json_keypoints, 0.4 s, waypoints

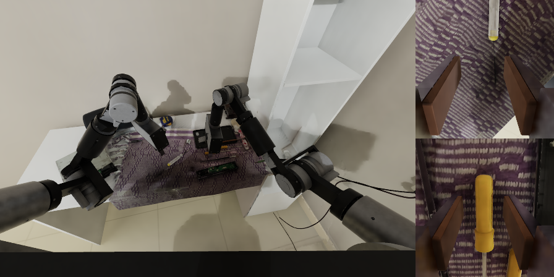R 596 -12 18, -1 10 -99, 99 12 0, 28. L 532 185 114, 7 -7 -100, -69 -72 0, 29. Base. Head 0 49. Camera 135 0 634, 66 0 -75, 0 -100 0
{"right": {"points": [597.4, -24.2, 136.9, 572.1, -14.7, 17.5, 619.8, -9.0, 17.5]}, "left": {"points": [524.5, 193.7, 233.3, 515.4, 167.5, 114.0, 549.5, 202.8, 113.8]}, "base": [0.0, 0.0, 0.000], "head": [0.000, 0.848]}

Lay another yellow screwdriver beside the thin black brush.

{"right": {"points": [597.6, -23.3, 134.7, 582.9, -13.3, 15.3, 608.6, -10.0, 15.2]}, "left": {"points": [524.5, 193.9, 233.3, 515.2, 167.6, 114.0, 549.5, 203.2, 113.8]}, "head": [0.000, 0.847]}
